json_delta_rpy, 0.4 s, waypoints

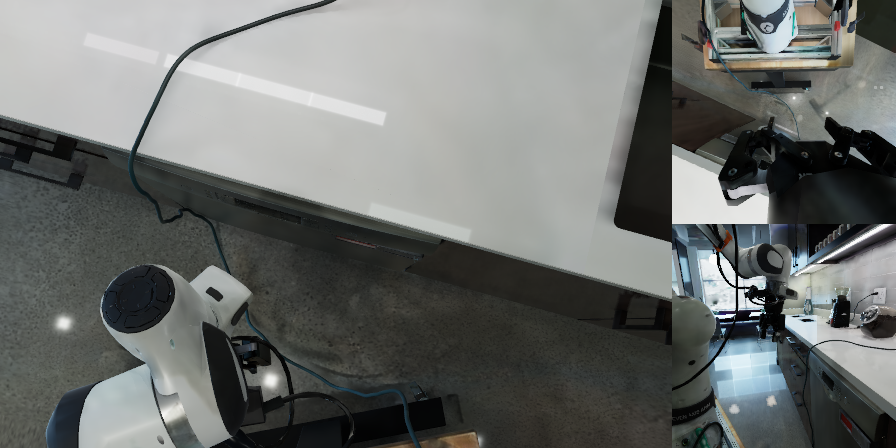R 289 77 123, -26 -3 -96, 1 100 -3, 88. Camera 327 -85 1074, 14 -3 -99, -17 -99 0

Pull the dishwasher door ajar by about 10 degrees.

{"arm": {"position": {"x": 23.0, "y": -44.4, "z": -50.0}, "rotation": {"roll": -30.5, "pitch": 11.9, "yaw": -3.1}}}
